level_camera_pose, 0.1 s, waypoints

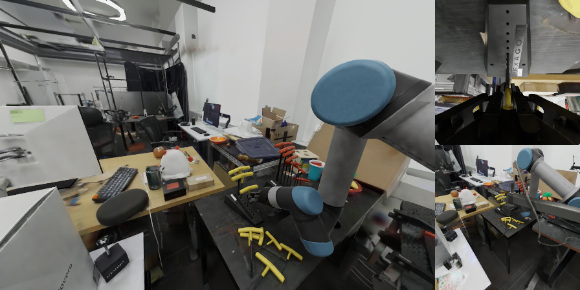R 162 455 522, -38 58 72, -89 0 -46, 9. Camera 568, 0 36 93, 100 -1 0
R541614381462558572411500454009

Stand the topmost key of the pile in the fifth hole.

R541616381462557573411500454000
